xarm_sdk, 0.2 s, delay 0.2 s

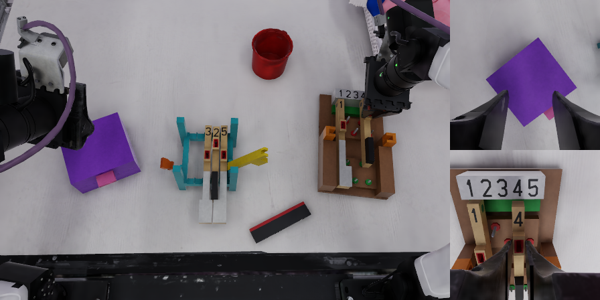R 355 -299 73, 33 -7 -94, -14 -99 2, 13. L 279 254 169, 67 -17 -72, -25 -97 0, 50. Camera -3 6 699, 40 -1 -92, -1 -100 1
right.set_servo_cartesian([354.7, -298.9, 73.4, 178.6, -19.4, -7.5])
right.set_gripper_position(125)
left.set_servo_cartesian([279.0, 253.7, 169.1, 180.0, -43.9, -14.2])
left.set_gripper_position(477)

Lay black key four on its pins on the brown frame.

right.set_servo_cartesian([354.3, -298.9, 60.2, 178.8, -19.9, -7.0])
right.set_gripper_position(0)
left.set_servo_cartesian([279.0, 253.8, 169.0, 180.0, -43.9, -14.2])
left.set_gripper_position(475)
